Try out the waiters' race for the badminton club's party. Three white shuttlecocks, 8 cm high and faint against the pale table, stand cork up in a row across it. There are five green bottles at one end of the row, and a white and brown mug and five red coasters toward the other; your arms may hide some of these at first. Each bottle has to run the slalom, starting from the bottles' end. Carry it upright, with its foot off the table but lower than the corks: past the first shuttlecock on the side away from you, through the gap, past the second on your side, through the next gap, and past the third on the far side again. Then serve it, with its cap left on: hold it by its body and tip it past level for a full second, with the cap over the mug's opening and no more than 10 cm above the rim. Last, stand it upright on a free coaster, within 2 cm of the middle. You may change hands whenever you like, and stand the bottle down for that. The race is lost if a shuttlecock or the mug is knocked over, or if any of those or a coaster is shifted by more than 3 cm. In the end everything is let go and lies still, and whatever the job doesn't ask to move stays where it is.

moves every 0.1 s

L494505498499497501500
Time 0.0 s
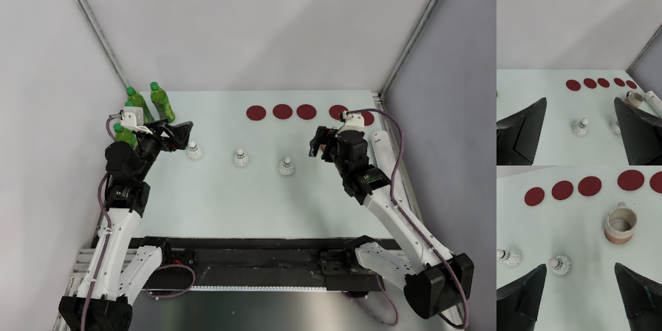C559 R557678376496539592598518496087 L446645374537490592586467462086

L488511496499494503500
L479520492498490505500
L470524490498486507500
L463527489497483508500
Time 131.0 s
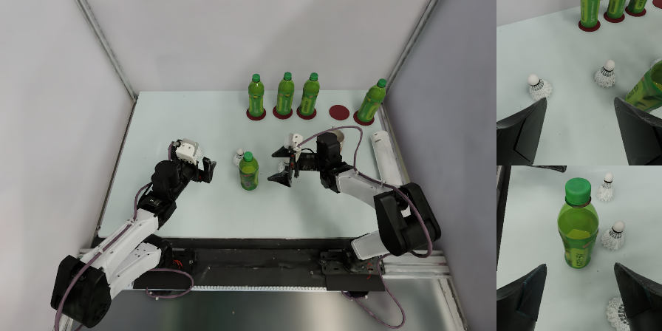C559 R513695365404520520520497598086 L457691373539522590592499460085

R499505497
R499506497497500499500
R499506496497500499500
R499505497
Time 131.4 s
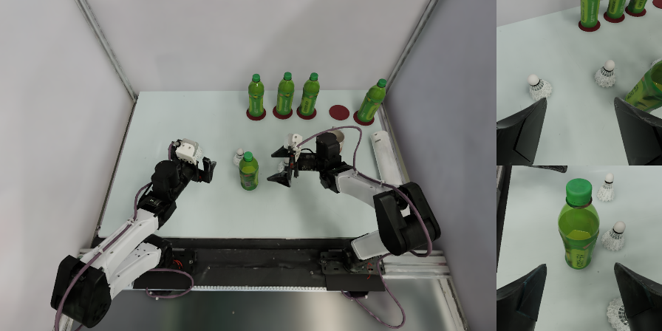C559 R512695365404520519519498598086 L457691373539521590592499460085

R500505498
R501505499
R502504499
R502503499
R501503499
R501503499
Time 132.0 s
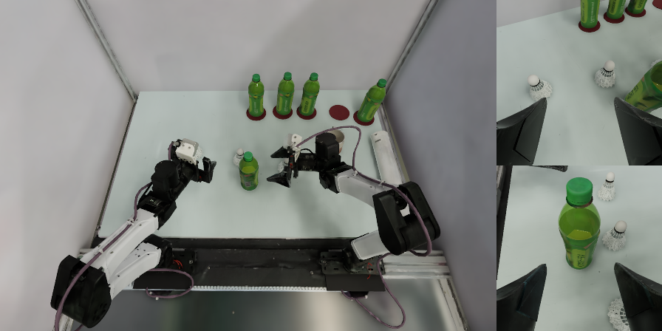C559 R512696365404520519519498598086 L457691373539521590592499460085

R501503498
R501503498
R501503498
R501502498
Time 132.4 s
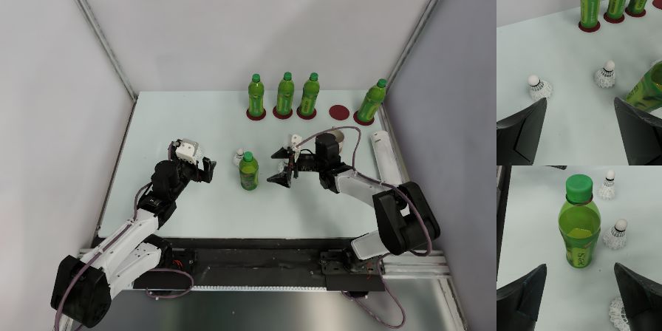C559 R512696365404521520520499598086 L457691373539521590592499460085

hold
hold
hold
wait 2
R494502505501502500500
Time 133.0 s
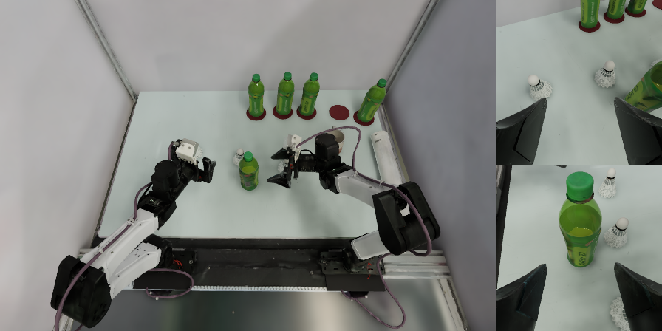C559 R512697364404521520520500598086 L457691373539521590592499460085

R488505510501504499500
R476508513501504499500
R467510515502504500500
R463506517503503502500
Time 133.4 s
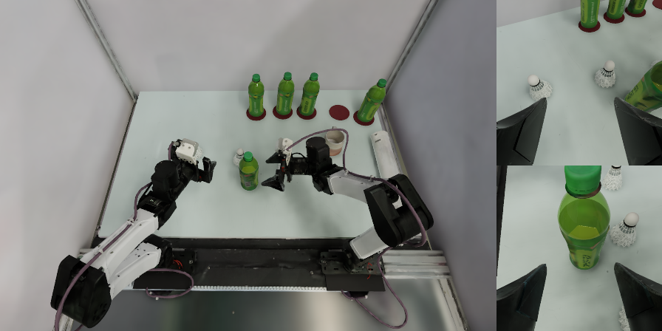C559 R506704364405526519521504598086 L457691373539521590592499460085

R464496520506503504500
R468487523508503505500
R471482522509502506500
R475482519508501506500
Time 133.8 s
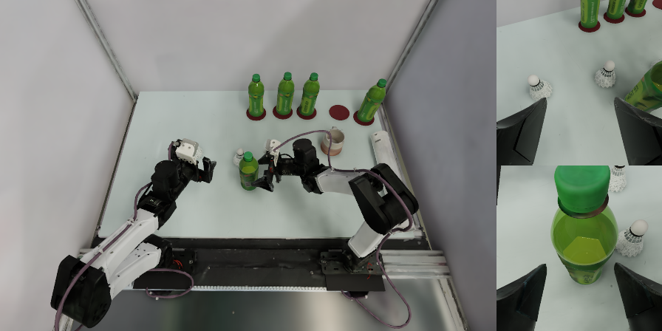C559 R498707366406526520521504598086 L457691373539521590592499460085

R478484515507501505500
R481486513506501505500
R482485512506500505500
R482485512506499505500
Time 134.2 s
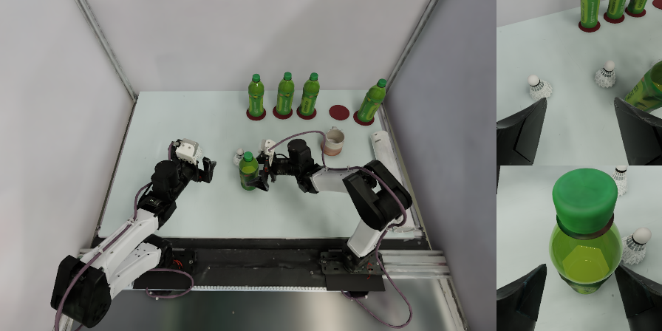C559 R495707367405526519521504598086 L457691373539521590592499460085

R483485511506499505500
R482485510506498505500
R485485509505499505500
R487484510505499505500
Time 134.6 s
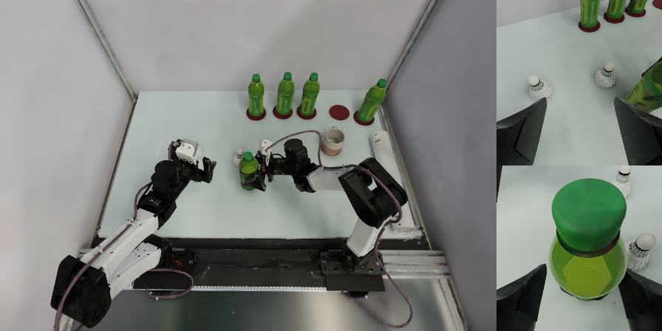C559 R492708367405525518519504598086 L457691373539521590592499460085

R490484510505500505500
R491483510506500505500
R491484510506500504500
R491484510506500504500
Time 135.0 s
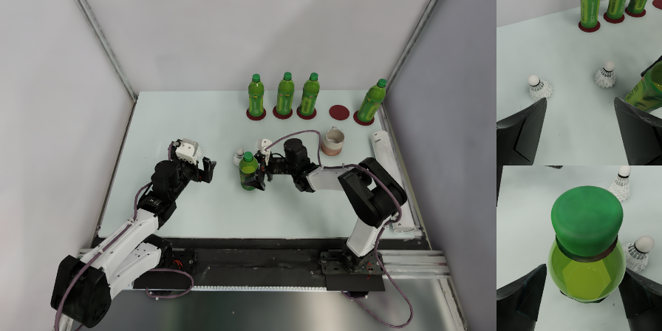C559 R491707367405524518519503598086 L457691373539521590592499460085

R493486509505500504500
R495491506504500503500
R498497502
hold
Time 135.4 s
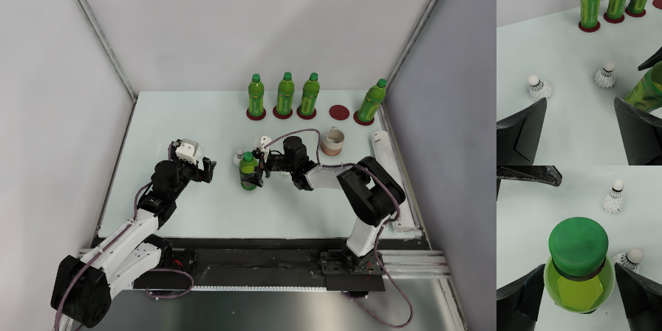C559 R490704369404520519519499598086 L457691373539521590592499460085

hold
hold
R501501500499500499460
R501501500499500499460
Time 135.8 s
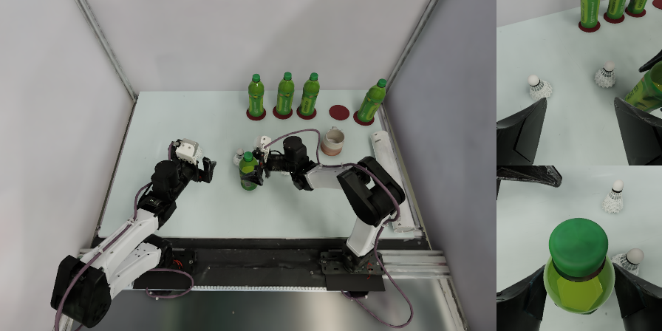C559 R490704369404520519519499598071 L457691373539521590592499460085

R501501500499500499460
R501501500499500499460
R501501500499500499460
R501501500499500499460
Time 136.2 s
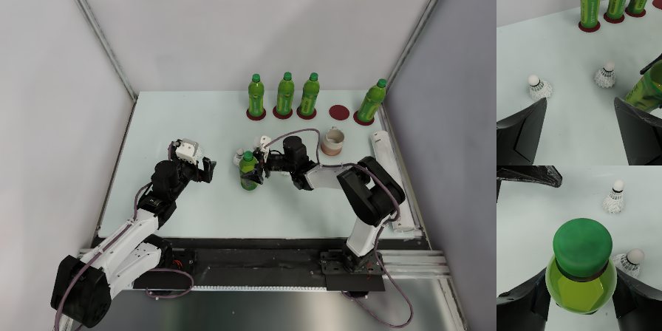C559 R490704369404520519519500598066 L457691373539521590592499460085

R501495500
R501489500
R501480499
R502470498
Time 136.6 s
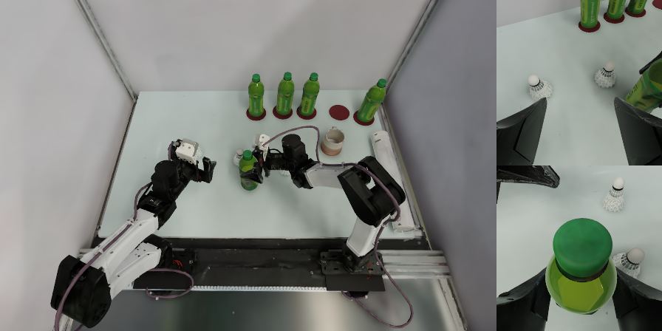C559 R490703370404523518519502598066 L457691373539521590592499460085

R502465497
R501461499504500503490
R499464501506499504490
R499470501506499505490
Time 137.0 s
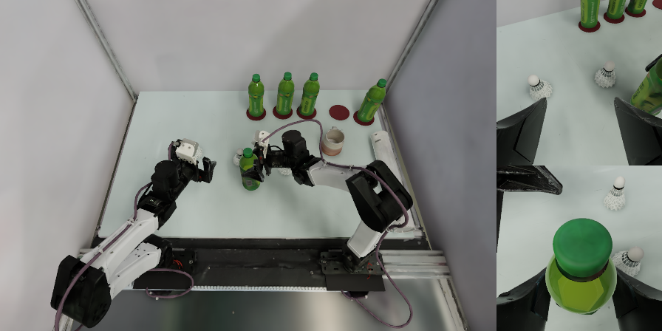C559 R490700369405526518520505598066 L457691373539521590592499460085

R499474501506499505490
R498475501507499505490
R498474501507499505490
R498474501507499505490
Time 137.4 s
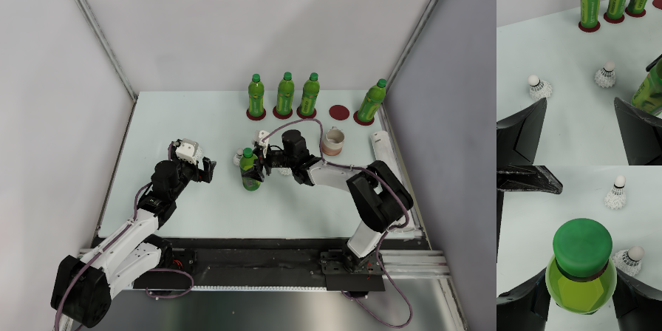C559 R491700369405526518520505598066 L457691373539521590592499460085

R498475502507499505490
R497480502506499505490
R497488501504499503490
R498495501502499502490
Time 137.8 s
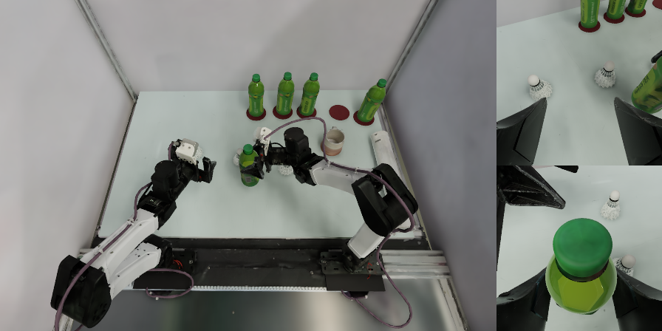C559 R490694369404522519520501598066 L457691373539521590592499460085

R499498500
hold
hold
hold
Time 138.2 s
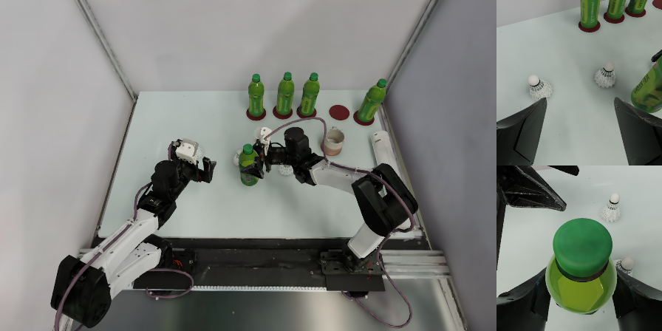C559 R490693369404521519519500598066 L457691373539521590592499460085

hold
R499502500
R500502500
R500503500
R500503501
R500502500
R506502507500504500490
R511502514500508500490
R519502525500515500490
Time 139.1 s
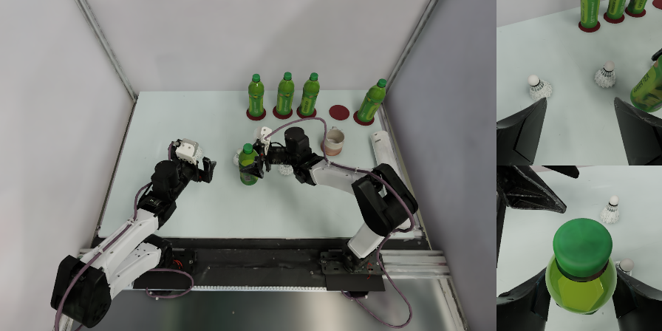C559 R490692370404520520520499598066 L457691373539521590592499460085

R527503535499521500490
R532504542498526499490
R534505544498528499490
R530506545498527499490
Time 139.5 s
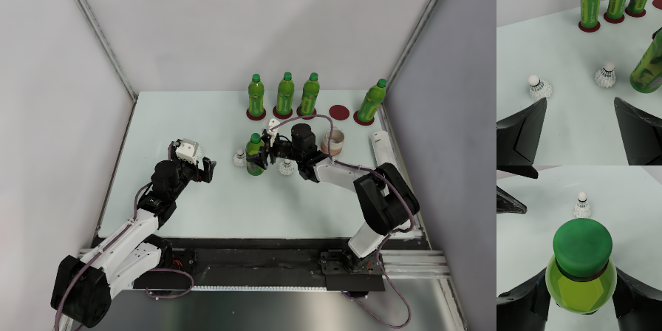C559 R497692381410520538539499592066 L457691373539521590592499460085

R527505546498527500490
R524505550499527500490
R522504554499527500490
R523504556499528501490
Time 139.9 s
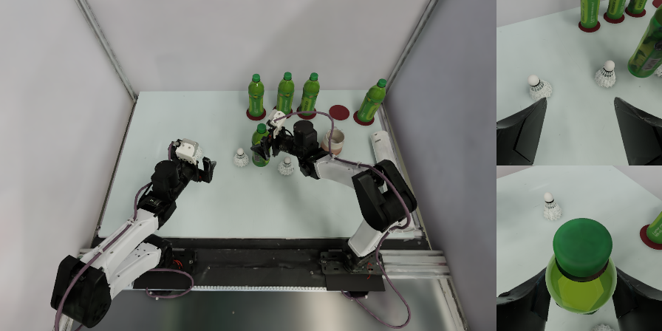C559 R502692390418520554555500584066 L457691373539521590592499460085

R527502555500529501490
R534502551500530501490
R539501548500531501490
R545500542500531501490
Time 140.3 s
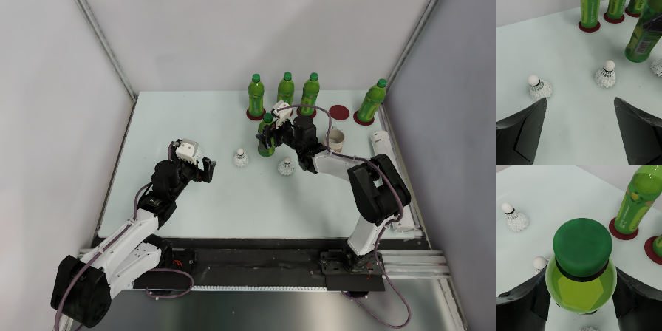C559 R509693403433521571572500569066 L457691373539521590592499460085

R550500538501531501490
R554500532501531501490
R556500528501532501490
R558501523501532501490
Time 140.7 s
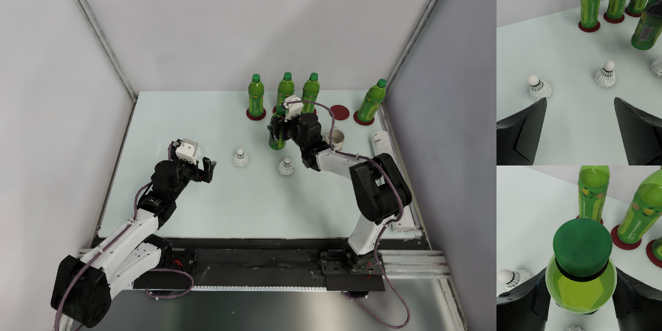C559 R522693412455521587589500546066 L457691373539521590592499460085

R559501519501532501490
R561501515501531501490
R563502513501532501490
R565502510501532501490
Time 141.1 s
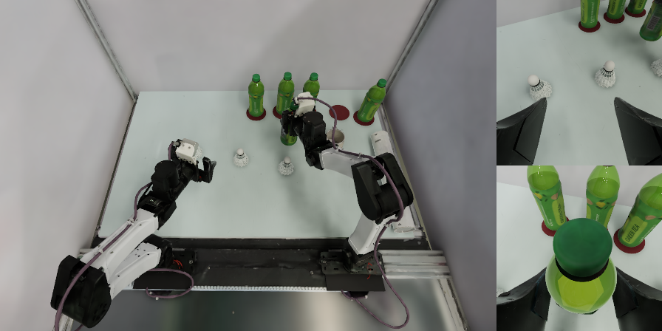C559 R536693417478521595597500523066 L457691373539521590592499460085

R565502508501532501490
R565501507501532501490
R565501505501532502490
R557500504501530508490
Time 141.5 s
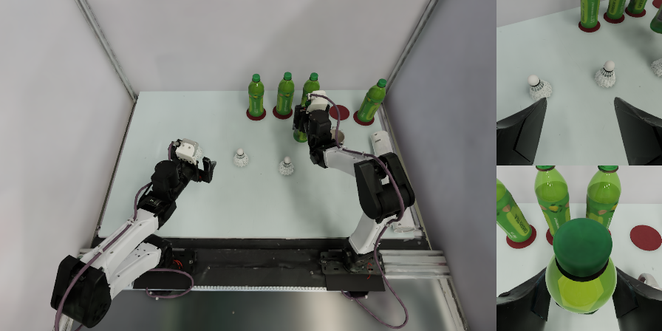C559 R551693420501520598600501498066 L457691373539521590592499460085

R549500502501527514490
R540500501502524520490
R535500501503522523490
R531500500503521524490
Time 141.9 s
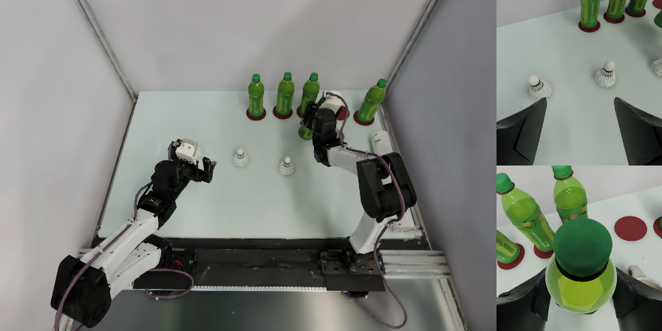C559 R560692421516519597596518480066 L457691373539521590592499460085

R530500500504521524490
R524500499507520536490
R519501499509519548490
R515502498513519562490
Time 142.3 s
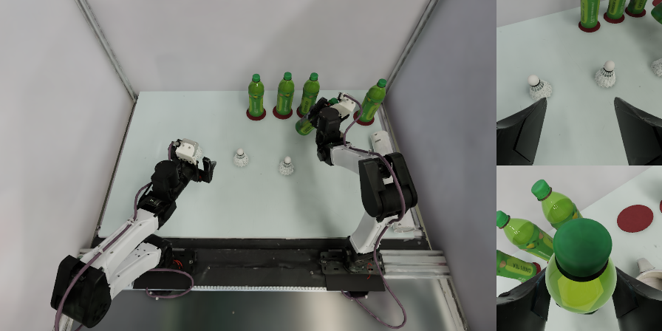C559 R564691422524519595582549470066 L457691373539521590592499460085

R513504496516519572490
R510506494518519578490
R508504494520518581490
R507500497520518577490
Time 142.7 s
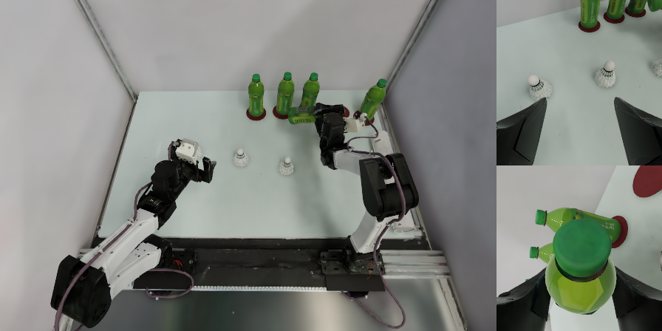C559 R564692421526521594527592473066 L457691373539521590592499460085

R508499498519517573490
R509503498515514557490
R510508497510511543490
R510510496506508526490
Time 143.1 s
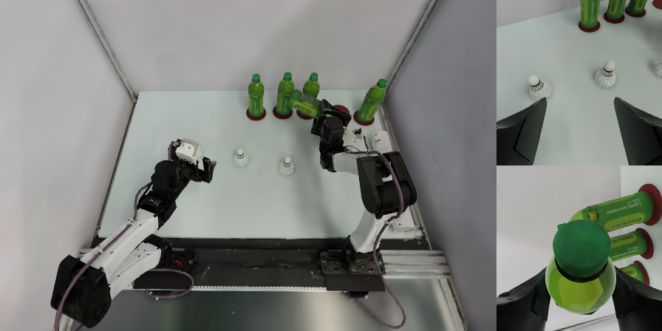C559 R564690422525519595475596488066 L457691373539521590592499460085

R509510495503506516490
R509511495501505508490
R508513495499504505490
R508514495499504503490
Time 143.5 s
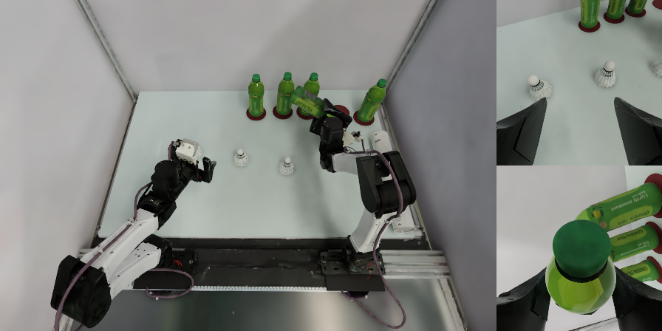C559 R565689422525518595466594491066 L457691373539521590592499460085

R508515495498504502490
R508514495498504501490
R507510497498503500490
R506503499
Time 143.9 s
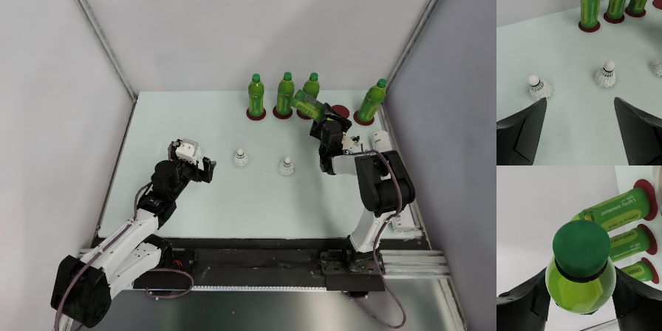C559 R566693421527521594464593490066 L457691373539521590592499460085

R504498500
R503497501498500489490
R502498500495497479490
R501498500490493459490
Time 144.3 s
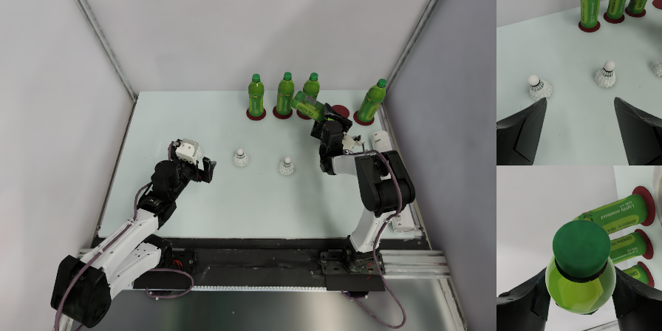C559 R566693421528520594472595488066 L457691373539521590592499460085

R500497501485489443490
R500494501482486429490
R499489501480484422490
R499482502481484423490
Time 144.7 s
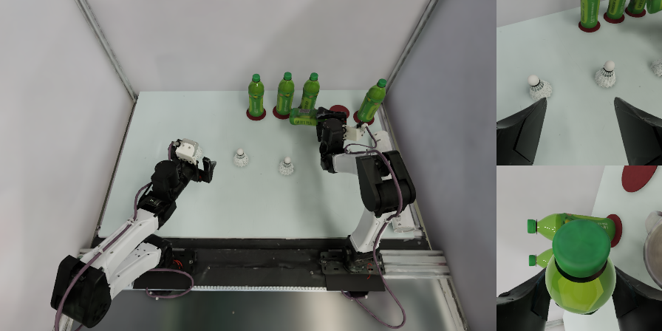C559 R567697420529522593530590469066 L457691373539521590592499460085

R499479501482485427490
R503475510486489442490
R507472518488494456490
R511468527491497467490
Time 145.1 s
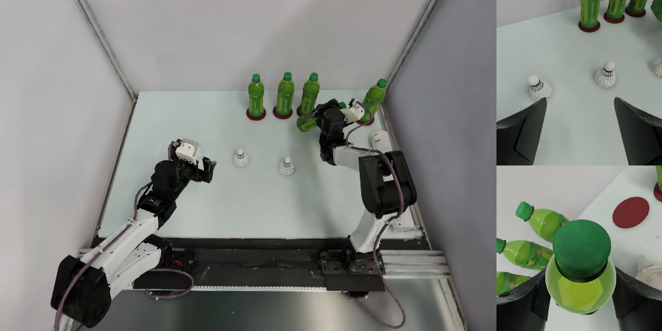C559 R569691424531519593572559464066 L457691373539521590592499460085

R514469533491499472490
R520483534489500474490
R528495532486501475490
R534502529485501476490
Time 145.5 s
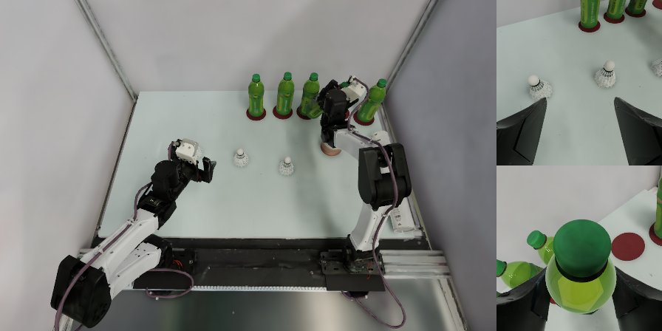C559 R573683434535515593581545462066 L457691373539521590592499460085

R534502528486500478490
R532500528488499479490
R529499530489498480490
R526501531489496480490
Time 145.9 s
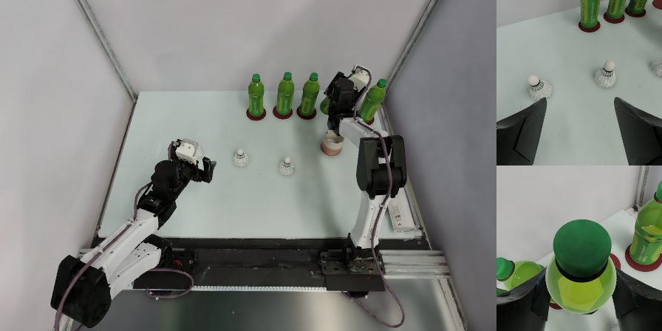C559 R586684443542517589585527455066 L457691373539521590592499460085

R524502533488496480490
R523507533489496482490
R523510534489497484490
R521512531490497487490
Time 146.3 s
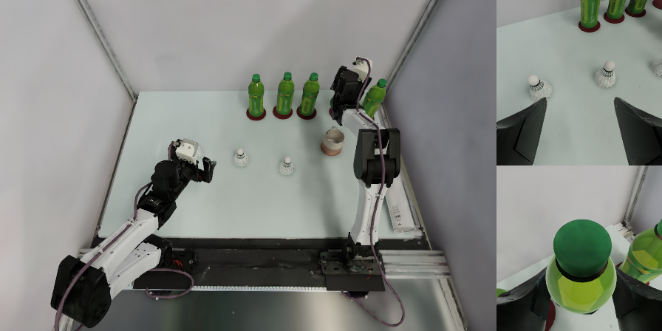C559 R596688454546517587587511452066 L457691373539521590592499460085

R514518523492497490490
R507520514493496493490
R501520508495496495490
R497513508497495496490
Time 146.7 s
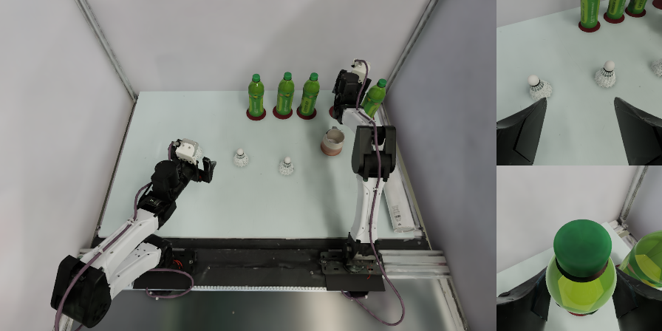C559 R600697458547521586587504451066 L457691373539521590592499460085

R497504508499496496490
R497500507501496496490
R498497506501496497490
R497497505502496497490
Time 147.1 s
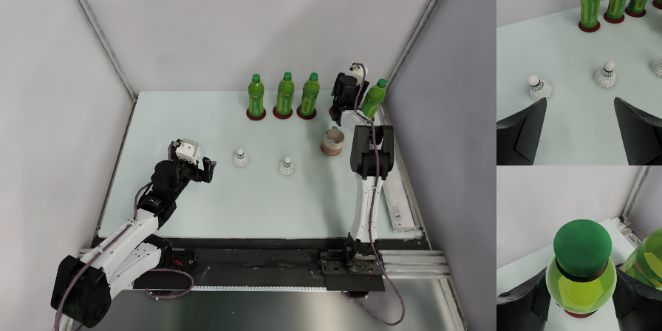C559 R600701459546521586588503452066 L457691373539521590592499460085

R497497504501496497490
R498501503500497497490
R498506502498497497490
R498511501497497497490
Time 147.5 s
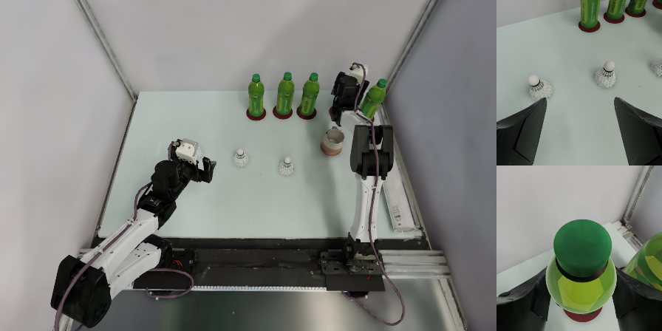C559 R600700460546519587588504452066 L457691373539521590592499460085

R498511501497497497490
R498508500497497497490
R498504500497497497490
R498501500498497497490
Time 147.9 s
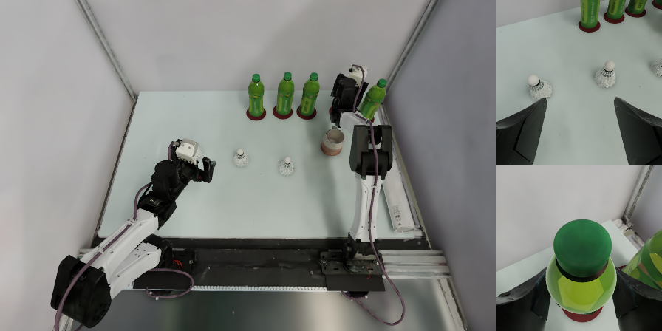C559 R600702460546519587588504452066 L457691373539521590592499460085

R498502500498497497490
R498501500498497497490
R498501500498497497490
R498501500498498498490
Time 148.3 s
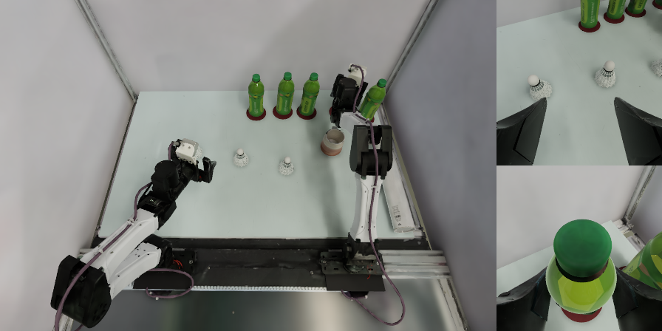C559 R600702460545519587589502454066 L457691373539521590592499460085

hold
hold
hold
hold
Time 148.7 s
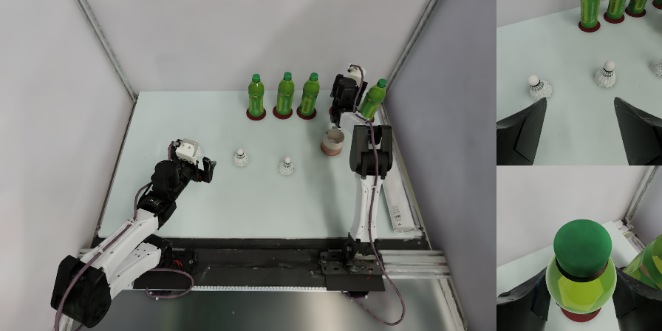C559 R600702460544519588589501455066 L457691373539521590592499460085

R500501499499500501521
R500501499499500501521
R500501499499500501521
R500502499
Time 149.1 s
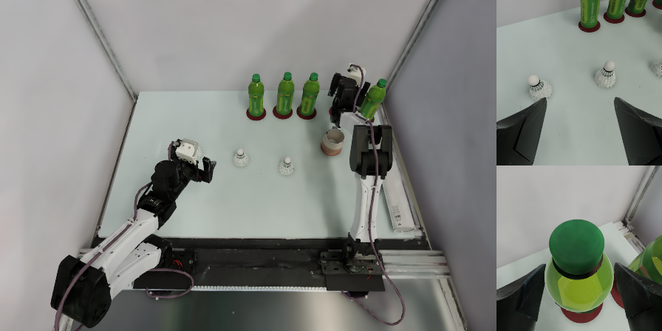C559 R600702460544518588589501455086 L457691373539521590592499460085

R500503499
R500502499
R500503499
R498499494
R496494488498501500500
R492487480
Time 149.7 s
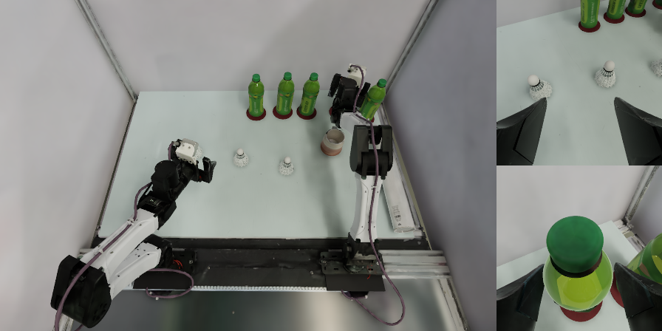C559 R600703459544520587589501455086 L457691373539521590592499460085

R489479472
R485470469
R484466468
R481468469
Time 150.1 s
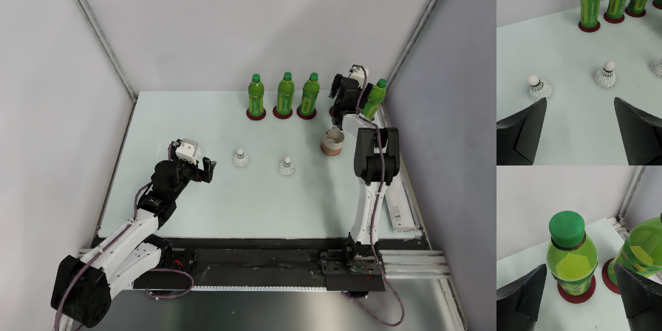C559 R598695451544519587589501455086 L457691373539521590592499460085

R480473468500501500500
R482479468
R483482467
R486486471
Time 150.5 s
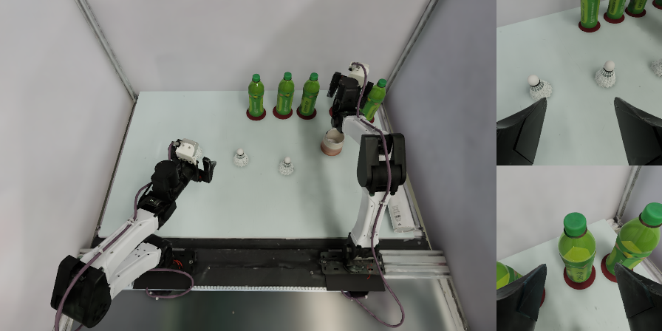C559 R592686443544518588589502455086 L457691373539521590592499460085

R488490475
R492497483
R495505488497501500500
R496509492496501500500
